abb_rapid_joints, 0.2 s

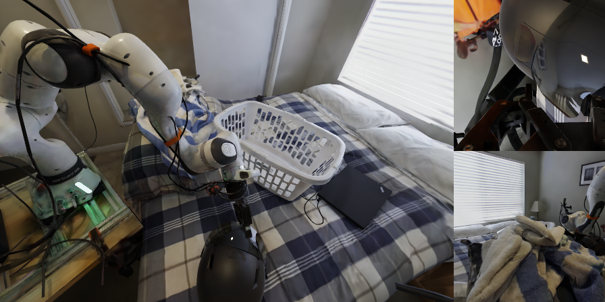R joints -41 45 -13 -99 -73 134 45, 297 -642 154, -46 -68 -57, 32 47 -82, 54. Camera 94 -728 732, 55 47 -69, 66 -75 1
MoveAbsJ [-41.1,45.5,-13.3,-98.8,-72.9,133.6,45.0], vmax, fine, tool0;
g_MoveTo 54.1;

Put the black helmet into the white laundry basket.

MoveAbsJ [-41.4,44.6,-12.9,-99.6,-72.6,133.5,44.6], vmax, fine, tool0;
g_MoveTo 54.6;
